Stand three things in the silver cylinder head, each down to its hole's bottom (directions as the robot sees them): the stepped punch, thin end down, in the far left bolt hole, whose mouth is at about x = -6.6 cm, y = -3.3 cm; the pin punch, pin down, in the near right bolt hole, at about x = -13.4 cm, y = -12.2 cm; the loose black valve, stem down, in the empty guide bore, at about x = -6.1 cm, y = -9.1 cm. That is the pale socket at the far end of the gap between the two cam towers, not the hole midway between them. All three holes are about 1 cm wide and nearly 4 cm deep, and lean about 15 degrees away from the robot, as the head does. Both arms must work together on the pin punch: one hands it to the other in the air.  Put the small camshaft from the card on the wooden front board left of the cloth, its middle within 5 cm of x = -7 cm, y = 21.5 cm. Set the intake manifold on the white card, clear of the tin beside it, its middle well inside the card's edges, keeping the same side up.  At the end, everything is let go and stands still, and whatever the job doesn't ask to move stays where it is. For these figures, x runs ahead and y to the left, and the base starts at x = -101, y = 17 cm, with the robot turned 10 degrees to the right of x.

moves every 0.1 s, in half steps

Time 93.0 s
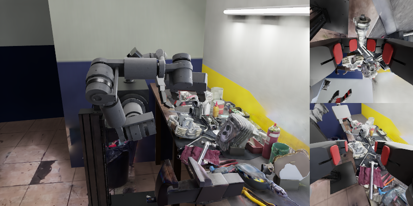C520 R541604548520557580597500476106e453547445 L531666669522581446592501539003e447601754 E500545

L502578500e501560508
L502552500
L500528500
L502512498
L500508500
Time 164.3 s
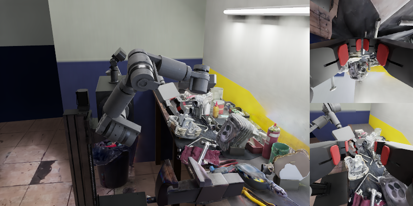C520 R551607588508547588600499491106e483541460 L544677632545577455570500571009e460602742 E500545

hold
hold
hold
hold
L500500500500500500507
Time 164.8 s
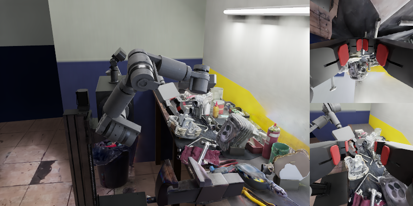C520 R551607588508547588600499491106e483541460 L544677632545577456570500571007e460602742 E500545

L500500500500500500507
hold
hold
L500500500500500500507
L500500500500500500506
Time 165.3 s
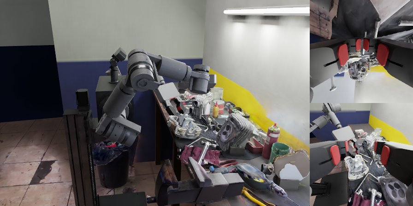C520 R551607588508547588600499491106e483541460 L544677632545577456570500571013e460602742 E500545

hold
hold
L500500500500500500507
L500500500500500500506
hold
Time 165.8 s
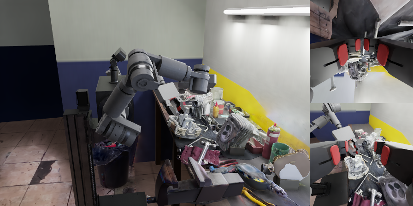C520 R551607588508547588600499491106e483541460 L544677632545577456570500571011e460602742 E500545

hold
L500500500500500500507
L500500500500500500507
hold
hold
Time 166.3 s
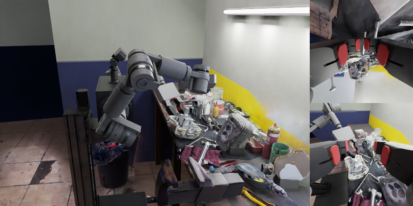C520 R551607588508547588600499491106e483541460 L544677632545577456570500571016e460602742 E500545

hold
hold
L500500500500500500506
L500500500500500500507
L500500500500500500507
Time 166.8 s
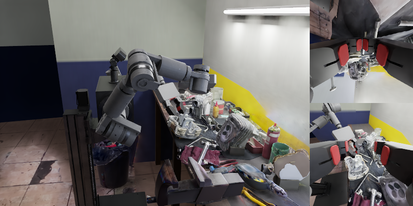C520 R551607588508547588600499491106e483541460 L544677632545577456570500571006e460602742 E500545

L500500500500500500506
hold
hold
L500500500500500500506
L500500500500500500507
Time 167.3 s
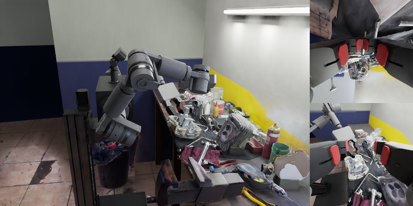C520 R551607588508547588600499491106e483541460 L544677632545577456570500571008e460602742 E500545

hold
hold
hold
L500500500500500500507
L500500500500500500507
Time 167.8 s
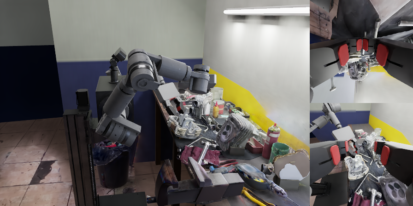C520 R551607588508547588600499491106e483541460 L544677632545577456570500571006e460602742 E500545

L500500500500500500507
L500500500500500500505
hold
hold
hold
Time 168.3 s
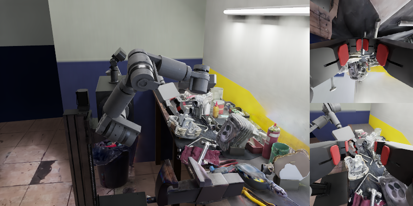C520 R551607588508547588600499491106e483541460 L544677632545577456570500571008e460602742 E500545

L500500500500500500507
L500500500500500500507
L500500500500500500506
hold
hold
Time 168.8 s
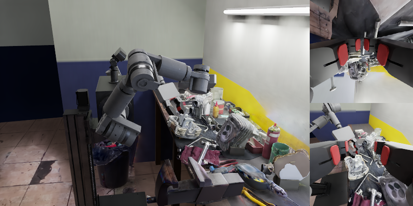C520 R551607588508547588600499491106e483541460 L544677632545577456570500571012e460602742 E500545

hold
L500500500500500500507
L502500500500500500507
L500490500500500500496
L500482500500500500493
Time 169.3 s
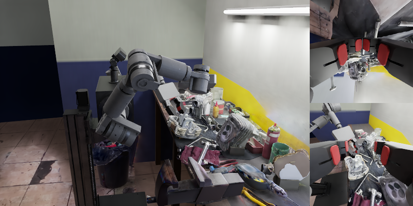C520 R551607588508547588600499492106e483541460 L544677632545578456570501572002e460602742 E500545

L503478505
L505476507
L505482507
L507488505
L504494503
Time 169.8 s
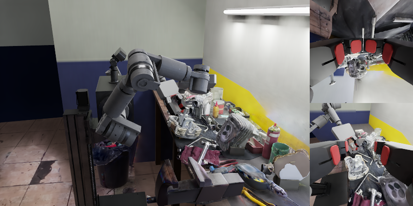C520 R551607588508547588600499492106e483541460 L545672634545578456570501572001e460600741 E500545

hold
hold
hold
L504500503500500500527
L503500505500500500527
L503502505500502500525
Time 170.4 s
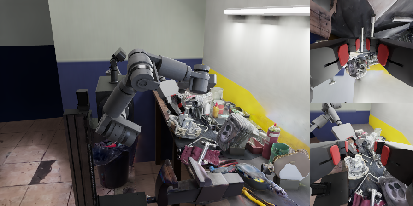C520 R551607588508547588600499492106e483541460 L545672634545577455570500571033e460601741 E500545

L505502505
L505502505498500498500
L504502503e497516506
L502504500
L500506498500502500513
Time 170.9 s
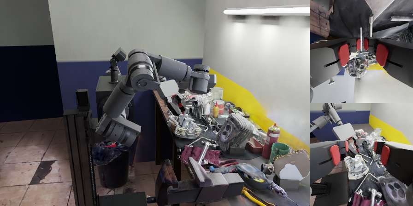C520 R551607588508547588600499491106e483541459 L546672635545577455571500571028e459603742 E500545

L503508496498502500509
L503506496
L502506498
L504506499500500500505
L502506498500500500513
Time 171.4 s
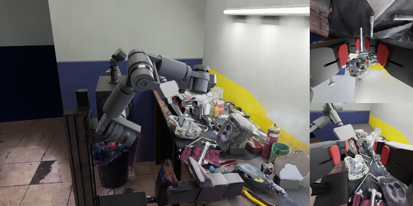C520 R551607588508547588600499491106e483541459 L547674634545576454571501570031e459604742 E500545

L503506496500500500510
L502504498e509514497
L502504498e509514497
L502508498500500500506
L503508496500500500512
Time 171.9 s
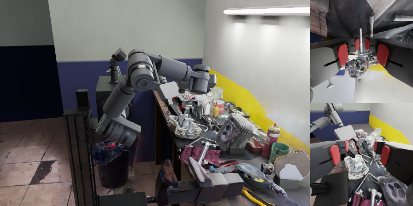C520 R551607588508547588600499491106e483541459 L548675634545576454571501570032e461606742 E500545

L503506496500500500509
L502504498
L502506498
L502506498500500500508
L502506498500500500516
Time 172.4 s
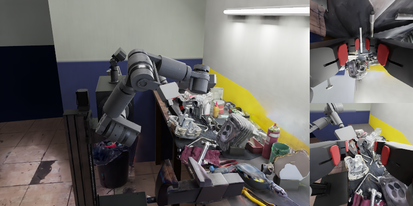C520 R551607588508547588600499491106e483541459 L549676633546576453571500570032e461607742 E500545

L505506497
L503506496e509512497
L500504498500500500505e507514497
L500504500
L500506502
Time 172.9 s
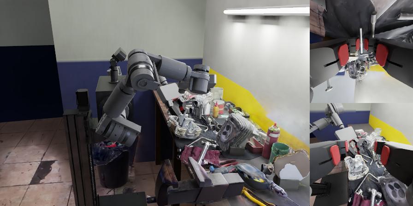C520 R551607588508547588600499492106e483541460 L549678632545576453571500570028e462609741 E500545

L500504500
L500504500
L502504500
L502504502
L500504500
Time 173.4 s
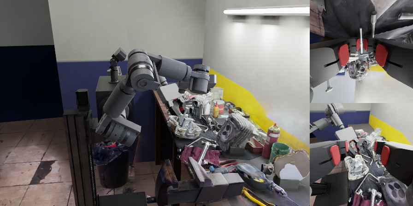C520 R551607588508547588600499492106e483541460 L549678632546576453571500570027e462609741 E500545

L500504500
L500506500e504514499
L500506500e506516499
L500506502
L500506502
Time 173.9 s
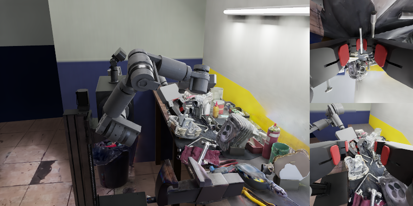C520 R551607588508547588600499492106e483541460 L549678632546575453571500570027e462611741 E500545

L500500500
L500500500
hold
hold
hold
L502506500500500500476
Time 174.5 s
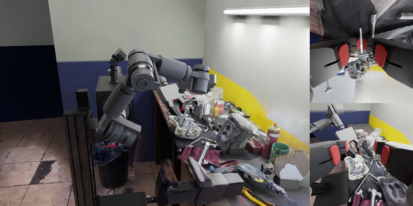C520 R551607588508547588600499492106e483541460 L549679632546575453571500570015e463611741 E500545

L502510498500500500476
L501510496
L498508498
hold
hold
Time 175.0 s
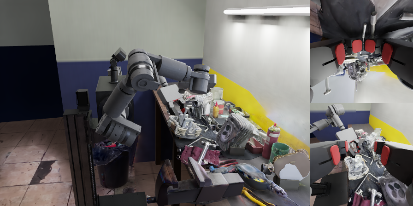C520 R551607588508547588600499492106e483541460 L550680632546576453571500570002e463612741 E500545

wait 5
L498500500
L498500502
L491502507500498500500
L487502508
L491502507
L491502507500496500500
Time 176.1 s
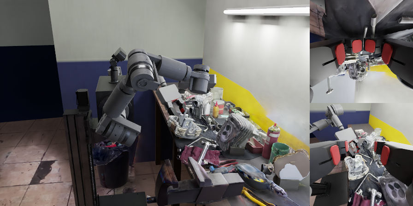C520 R551607587508547588600499491106e483541459 L548680633547575454571500570002e461612742 E500545

L489502508
L489502508
L491502507500498502500e496514501
L491502507e498516502
L489506508500496500500
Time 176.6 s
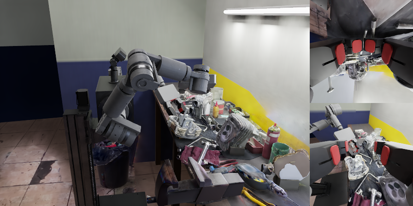C520 R551607587508547588600499491106e483541459 L546680634548575454570500572002e459614743 E500545

L491504507
L491502507
L491502507
L493502505
L493502503500498502500e504512499
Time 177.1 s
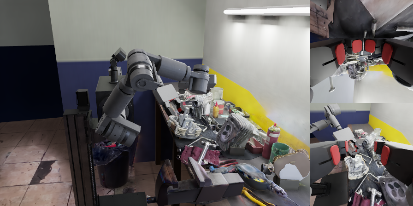C520 R551607587508547588600499491106e482541459 L544680635548575455569499572002e458615744 E500545

L493502505e504514499
L493506505500496502500
L493504505
L493502507
L491502505
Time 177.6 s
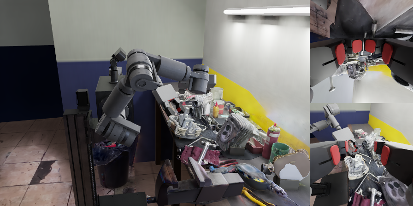C520 R551607587508547588600499491106e482541459 L543680636549575455568500573002e458616744 E500545

L491502505
L491502505500498500500
L491502505e502514498
L495502503e507514497
L497506504
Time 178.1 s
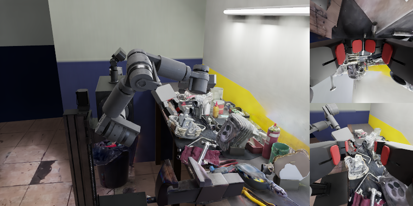C520 R551607587508547588600499491106e482541459 L541680637549575455567500574002e456618745 E500545

hold
L498500502
L500500500
L500500500
L498498502
hold
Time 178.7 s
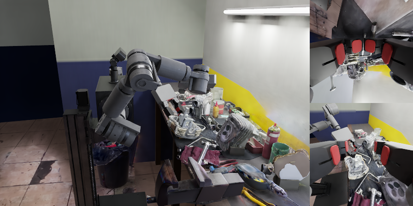C520 R551607587508547588600499491106e482541459 L541680637549575456567500574001e457618745 E500545

hold
hold
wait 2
L500496500491500507500
L502494500484500514500
L503498496488500510500
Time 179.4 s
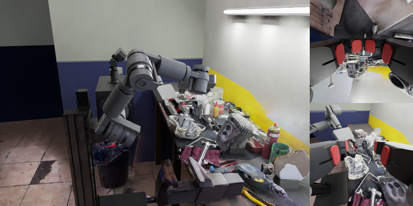C520 R551607587508547588600499491106e482541459 L541679636545575451567508574001e455620745 E500545

L505500495
L505500495
L505502497
L505502497
L507500497
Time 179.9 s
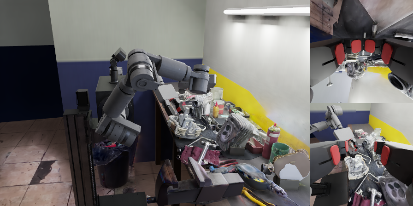C520 R551607587508547588600499491106e483541459 L542679636544574450567510574001e455620745 E500545

L507498495
L505500495e513510494
L505502497e511512494
L505502497
L505502497
